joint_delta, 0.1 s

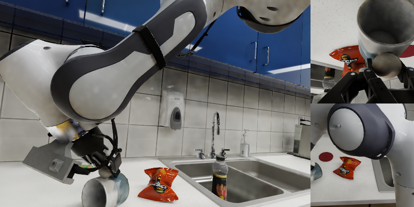R joints 27 29 28 -106 -57 104 131, 481 358 118, 41 -55 -73, 78 63 -4, 38. Camera 31 434 291, 92 -40 6, -40 -91 9

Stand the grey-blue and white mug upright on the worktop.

R421455524497603553351462
